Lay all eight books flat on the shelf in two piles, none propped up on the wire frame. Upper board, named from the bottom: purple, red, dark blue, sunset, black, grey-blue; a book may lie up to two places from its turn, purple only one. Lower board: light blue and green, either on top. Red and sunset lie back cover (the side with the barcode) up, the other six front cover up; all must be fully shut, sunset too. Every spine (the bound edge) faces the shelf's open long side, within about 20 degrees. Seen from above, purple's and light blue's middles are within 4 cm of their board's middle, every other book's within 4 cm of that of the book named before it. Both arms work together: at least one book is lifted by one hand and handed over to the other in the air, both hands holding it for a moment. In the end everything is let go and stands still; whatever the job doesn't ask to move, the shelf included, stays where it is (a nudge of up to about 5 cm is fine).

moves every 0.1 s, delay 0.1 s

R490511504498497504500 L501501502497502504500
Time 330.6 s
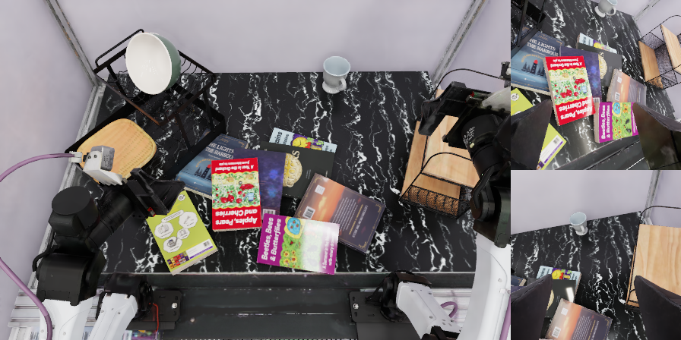C560 R584631357508520598598516489087 L453670341548522585578444471087

R481522508496494508500 L502501503494504508500
R478526510496493509500 L502500504493504509500
R473525510497492512500 L503495504495506511492
R471522510499492513500 L503494502496507512492
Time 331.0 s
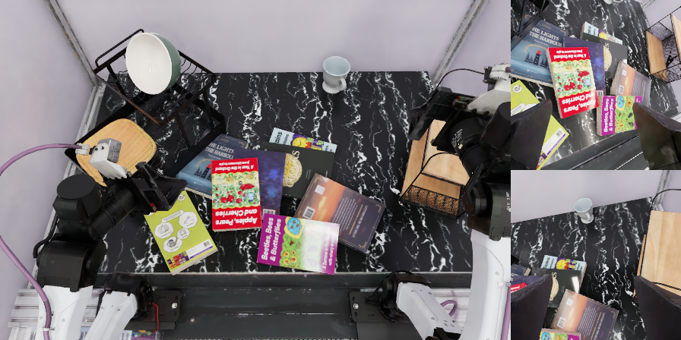C560 R581640359502528596598520492087 L454672343548532582579445474086

R466523511499491515500 L502494502496508514494
R472514508500493512500 L501495502498507512500
R471512507501494513500 L501498504498507512486
R470512507501494514500 L501501504497507513486
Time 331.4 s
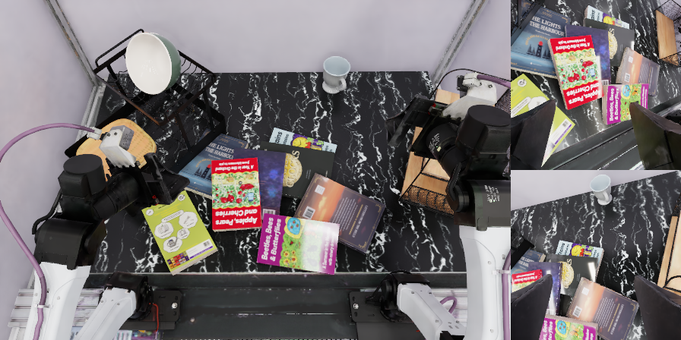C560 R573651362492534594595530497087 L455673345550543575583451473078

R466521508499492515500 L503499506497508514489
R473515506500494513500 L502497506498507512500
R472513506501494513493 L501502508498506512486
R469513506501494514493 L500504509498506512486
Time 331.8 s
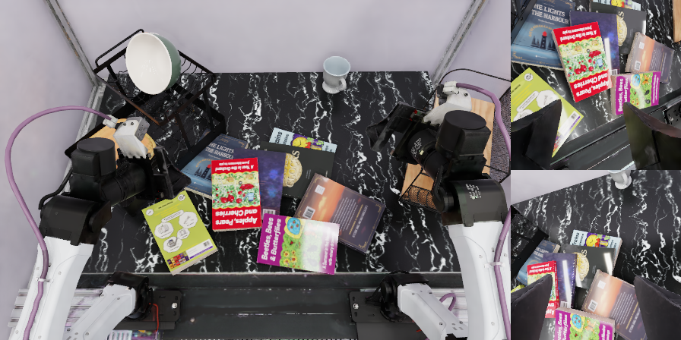C560 R565660364483538591592540501086 L456676347550554568586457471064

R463518506500492516494 L502505511497508514490
R470512505501494513500 L502500509499507511500
R470512505501494514500 L502503511499507512487
R468511506502494515500 L502507512499507512487
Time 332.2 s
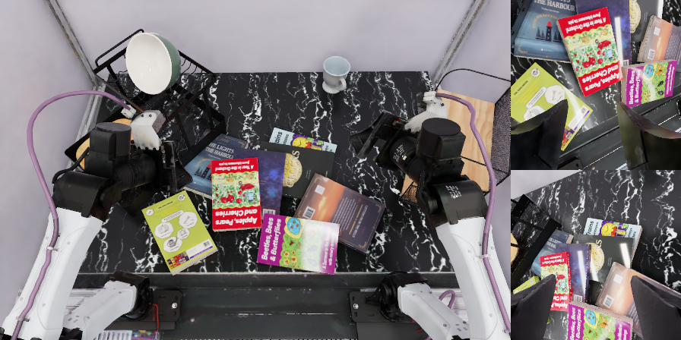C560 R557669365474540588587549504080 L457681351547565560588464469051

R464518506500493517500 L504509516498509514490
R471511504501494514500 L503506514499507511500
R470509504501494515494 L504509516499508512487
R468510505502494516494 L506512517498509513487
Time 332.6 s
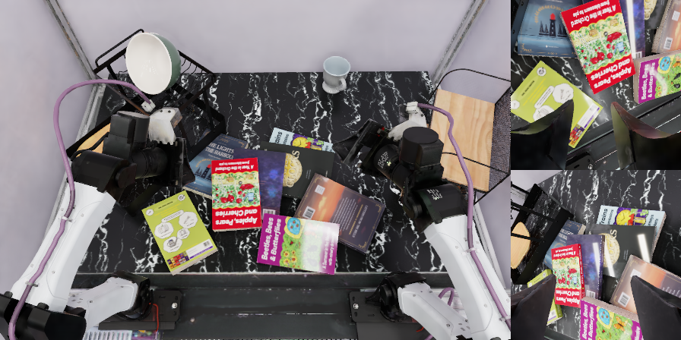C560 R550678365466541585581558505080 L459686355544573553589471466040

R467514504501494515495 L508512519498509513490
R466518503499493516500 L510519523497510515486
R467515503500494516500 L510522524497510515487
R469510503501494515500 L510518523498510514491
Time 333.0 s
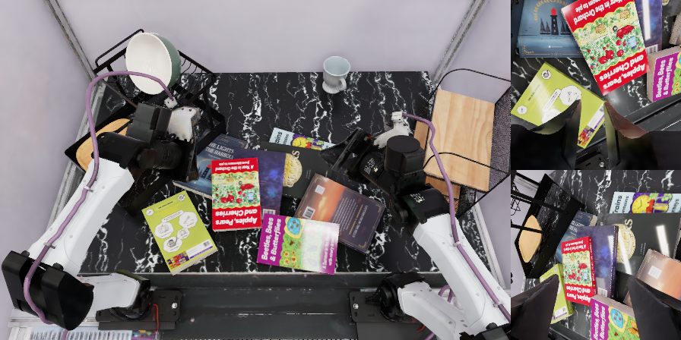C560 R542686366457540581574566507074 L462694359538581544590479461024

R469510501501494515494 L511520525497510514491
R469508501501494515494 L511520527497511515492
R471507501502494514495 L511518526498511514495
R471509500501494514500 L510521527496511515496
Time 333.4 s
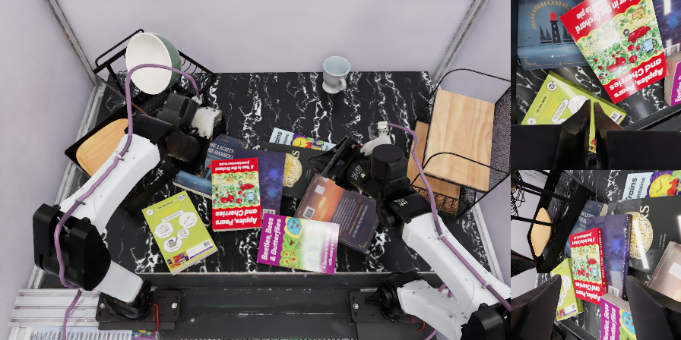C560 R534695365449537577565575507068 L466705367529590532588488454002

R471508500501495514500 L509521527495512516500
R474504500502495513500 L507515525495511514500
R473505500501495513500 L502515528493511515500
R472504500502495514500 L496513528490512516500
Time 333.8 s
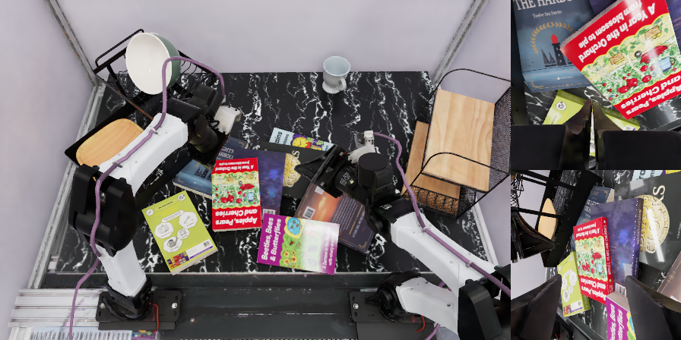C560 R528702365443536574559580507067 L470713375521595524585495447000

R476501500502496512500 L495506523492510513500
R476503498502496513500 L489514518491509512500
R476500499502496514500 L483519511490508512500
R473503497501496515500 L484519509492506509500
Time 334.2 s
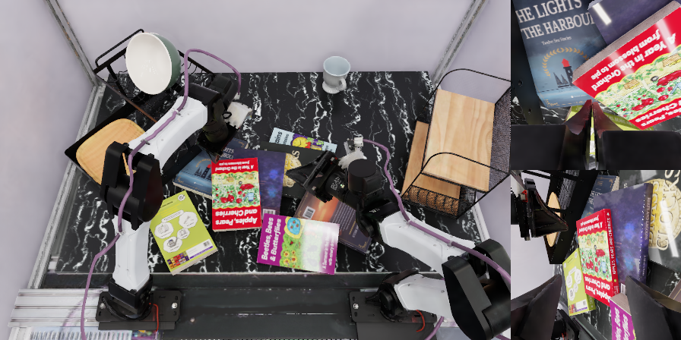C560 R522708365438533571551586506067 L472721385510598514579500439000

R472507496500495515500 L486519506495504507500
R472504495501496515500 L488510499498502504500
R473501496502496515500 L492500498500502502500
R472501498503496514500 L493497498
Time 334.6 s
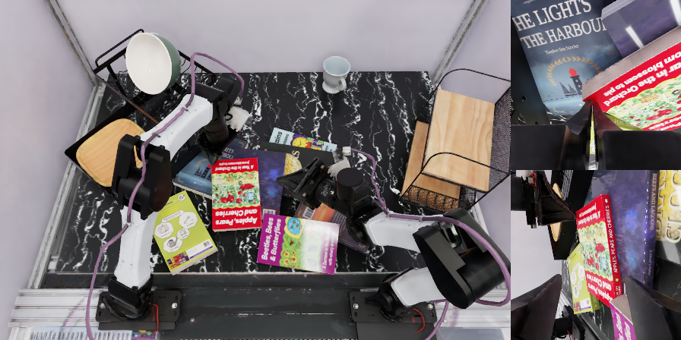C560 R515716363433531567544590502067 L469727387505600508578501437000

R473500501504496513500 L494494499
R477497502504497511500 L495494500
R484488502505498510500 L494494499
R489480503506499508500 L495494499
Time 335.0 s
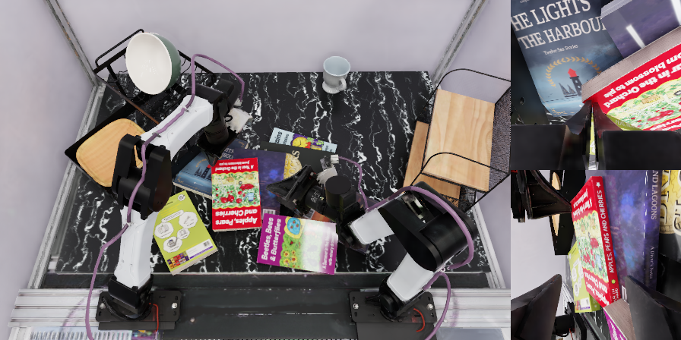C560 R509723362428529564538593501067 L469728387505600508577501436000

R492478504506499507500 L495494499
R494484502505499505500 L496494498
R494486502504499504500 L498500498
R494487502504499504500 L499506499
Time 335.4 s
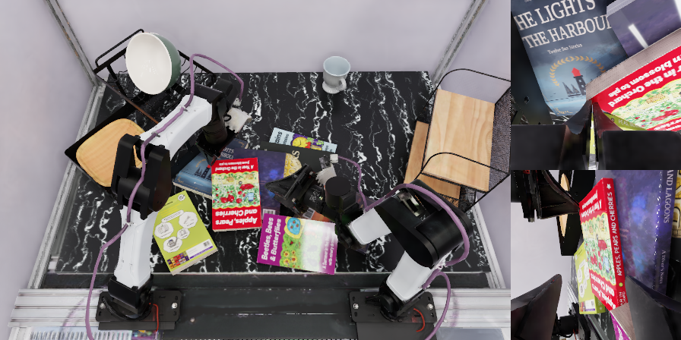C560 R508721363428524565534594504067 L468728387504600508577502436000

R495490501503499503500 L500506499
R496492501502499502500 L502507502
R497494501 L503506504
R498496501 L503505505
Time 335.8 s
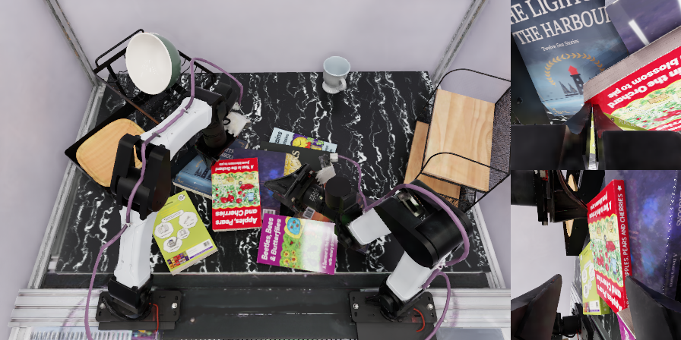C560 R507719363427521565532594506067 L467730385503600506577501436000

R498497501 L502506504
R498498501 L502507505
L502507505
L502508505
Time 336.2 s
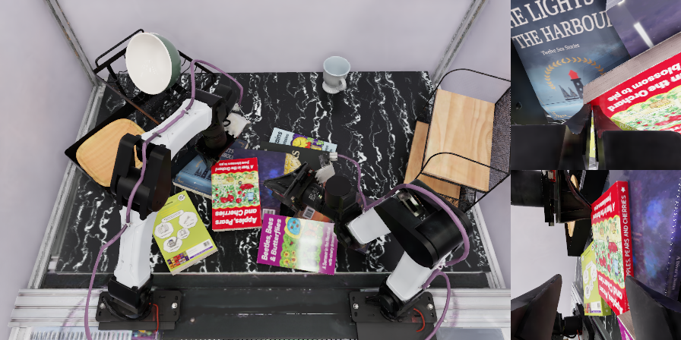C560 R507718363426520565532595507067 L467732386503600507577502436000

L502510505
L502510505
L502509505
L502507505
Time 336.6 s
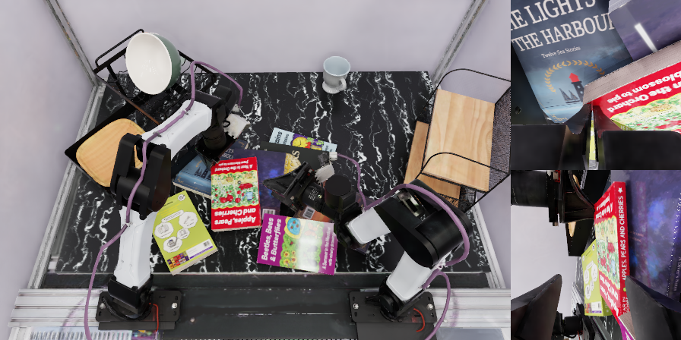C560 R507718363426520565531595507067 L467733386504600507577502436000

L502506504
L502506504
L502506504
L502505504
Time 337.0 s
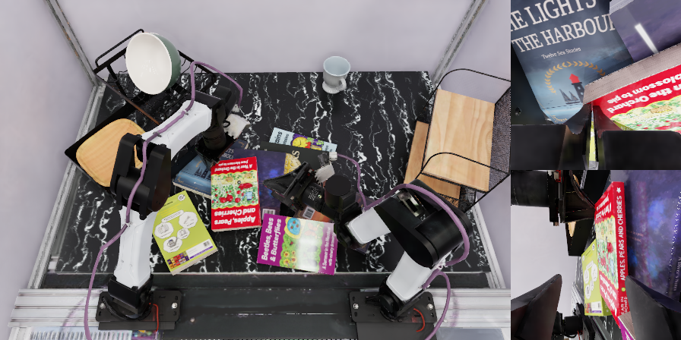C560 R507718363426520565532595507067 L467733386504600508577502436000

L502505503
L502505502
L502504501
L501504500
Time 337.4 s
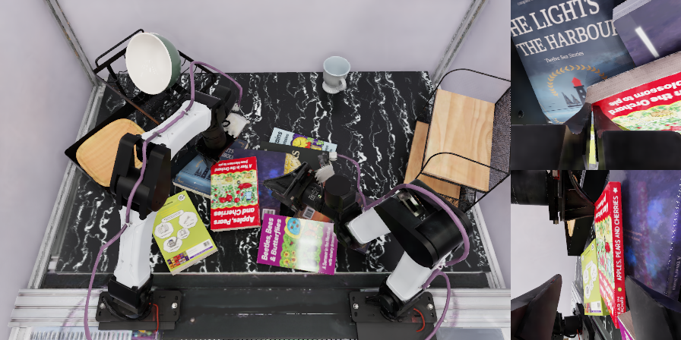C560 R507718363426520564532595506067 L467733387504599509577502436000

L501504499
L501504499
L500504499
L500503499
L500503499
L500502499
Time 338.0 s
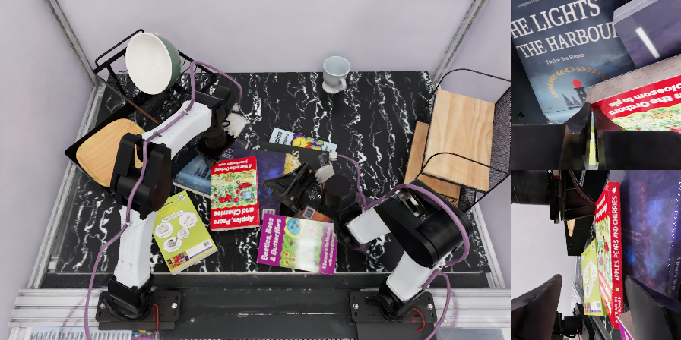C560 R507718363426520564532595506067 L467734387504599509577503436000

hold
hold
hold
hold
